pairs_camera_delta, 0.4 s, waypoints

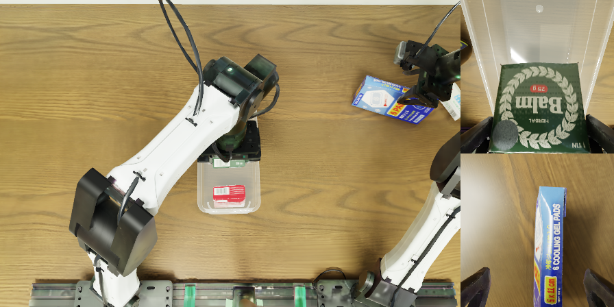R 387 -148 845, -40 16 90, 31 -90 30, 70. L -3 10 760, -1 43 90, 100 -2 3, 64. Camera 893, 1 -32 -95

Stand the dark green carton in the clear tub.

R: position x=+0 y=+0 z=+0 rotation rx=+0.0 ry=+0.0 rz=+0.0 grip=-1 | L: position x=-2 y=+22 z=+55 rotation rx=-14.7 ry=+0.9 rz=-0.2 grip=-2
